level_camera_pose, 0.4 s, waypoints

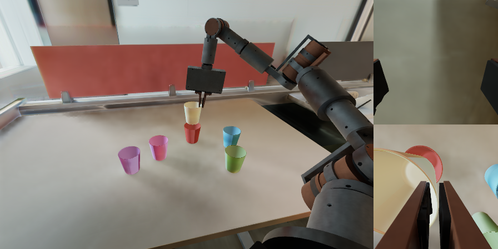R 63 286 696, -10 100 -1, 99 10 -7, 6. L -621 949 -70, -31 91 27, 80 9 59, 72. Base. Head -36 29. Camera 476, 0 48 87, 100 0 0
R516571424490600499599510493006 L345737232469591527580509559072 B500500500 E500500

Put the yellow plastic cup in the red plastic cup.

R515576424491600499599509494002 L345737232469591527580509559071 E501500
